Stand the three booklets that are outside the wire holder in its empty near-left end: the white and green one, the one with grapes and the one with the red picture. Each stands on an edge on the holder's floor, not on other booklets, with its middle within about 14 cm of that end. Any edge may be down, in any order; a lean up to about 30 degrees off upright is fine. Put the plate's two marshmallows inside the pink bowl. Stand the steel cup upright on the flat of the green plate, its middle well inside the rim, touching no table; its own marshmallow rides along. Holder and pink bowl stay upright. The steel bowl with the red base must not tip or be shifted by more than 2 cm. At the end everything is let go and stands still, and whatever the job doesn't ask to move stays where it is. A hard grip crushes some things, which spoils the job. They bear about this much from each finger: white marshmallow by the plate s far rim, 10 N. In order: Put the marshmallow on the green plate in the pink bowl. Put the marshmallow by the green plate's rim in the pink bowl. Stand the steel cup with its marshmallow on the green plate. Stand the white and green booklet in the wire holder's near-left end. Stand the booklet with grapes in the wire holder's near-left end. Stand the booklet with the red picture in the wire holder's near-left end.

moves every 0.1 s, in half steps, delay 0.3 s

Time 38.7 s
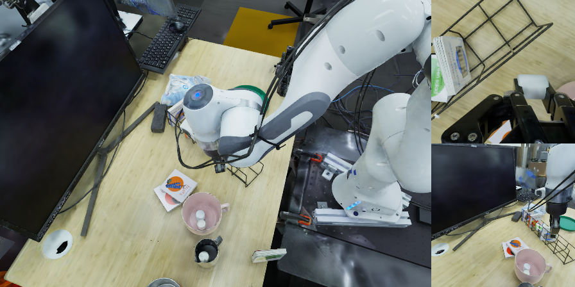C559 R502707354517598504512502401027e586571343

R451516406495504487500
R453518412495504487500
R464516432497504488500
R468516441497504488500
R474516448497506488500
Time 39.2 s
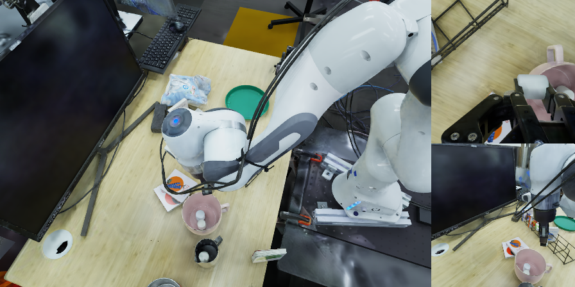C559 R494708338520598504511502401027e578574339

R477516449496506489500
R484514459496504489500
R488516464496504489500
R491516467496504489500
R493516468496504489500
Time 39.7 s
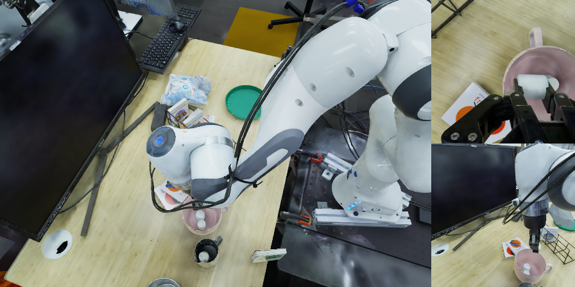C559 R489711329522597504510502401027e572577336

R493516468496504489500
R495516469496504489500
R495516469495504491500
R496514471495504491500
R499512475495504491500
